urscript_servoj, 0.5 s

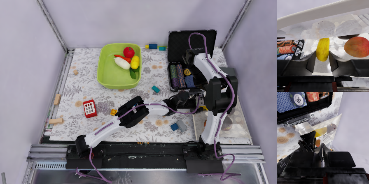R joints 9 113 95 -82 34 14, 315 -343 143, -4 -57 -82, -2 -82 57, 2. L joints -64 157 114 35 23 14, 262 -356 41, 5 -99 -14, -98 -2 -20, 48. Camera -182 6 950, 51 2 -86, 1 -100 -2
servoj([0.1514, 1.9778, 1.6655, -1.4322, 0.5961, 0.2475]) # right
rq_move(250) # right
servoj([-1.1238, 2.7459, 1.9865, 0.6042, 0.3982, 0.2525]) # left
rq_move(120) # left

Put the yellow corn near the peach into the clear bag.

rq_move(255) # right
servoj([-1.1306, 2.7539, 1.9861, 0.6438, 0.3719, 0.2337]) # left
rq_move(124) # left
